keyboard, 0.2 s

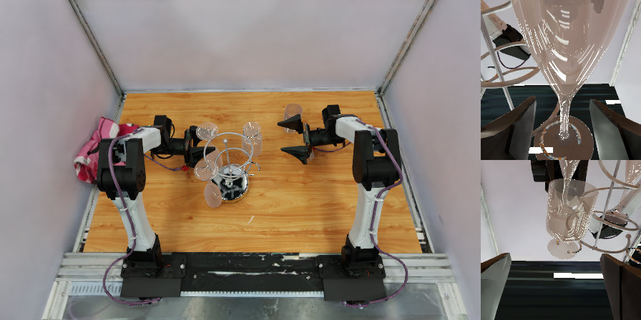R 126 803 562, -98 19 -2, 4 8 -100, 93. L -112 784 534, 100 9 0, 0 0 100, 53. Camera 968, -2 86 51, 100 2 0

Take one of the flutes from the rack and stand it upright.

R> a8 f1 s1 k2 q1 L> x1
